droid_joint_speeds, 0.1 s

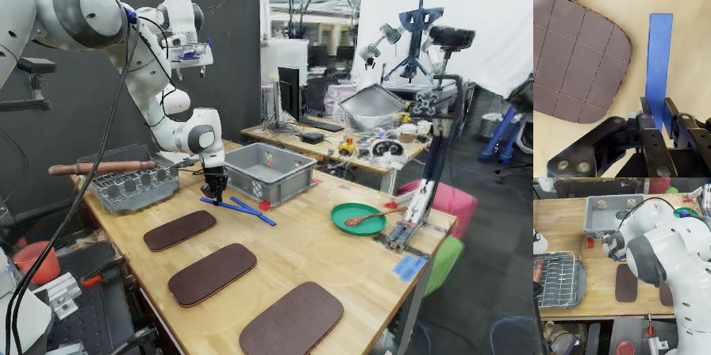R joints 26 43 2 -109 -2 151 91, 543 287 52, -2 -1 -100, 89 45 -2, 18. Camera 219 -526 546, 51 75 -43, 81 -58 -5

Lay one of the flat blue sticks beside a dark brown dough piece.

[-0.16, -0.15, -0.01, -0.28, -0.05, 0.14, -0.31, 1.00]
